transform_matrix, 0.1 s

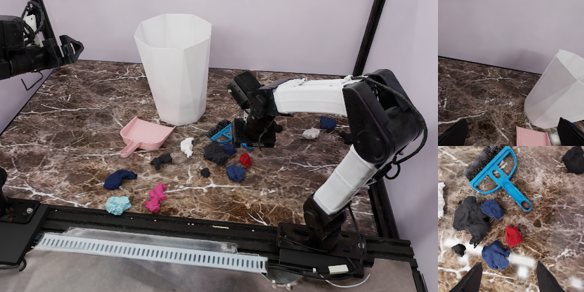R 230 -213 96, 40 16 -90, 20 -98 -8, 59. L 338 288 280, 92 -25 -31, -13 -93 35, 95. Camera -486 -221 767, 72 9 -69, 12 -99 0
right matrix: 0.896 0.199 0.397 0.230 0.148 -0.977 0.156 -0.213 0.419 -0.081 -0.904 0.096; gripper: 0.059
left matrix: 0.378 -0.129 0.917 0.338 0.284 -0.926 -0.248 0.288 0.881 0.354 -0.313 0.280; gripper: 0.095

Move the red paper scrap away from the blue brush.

right matrix: 0.908 0.174 0.381 0.232 0.149 -0.984 0.096 -0.212 0.392 -0.030 -0.919 0.093; gripper: 0.058
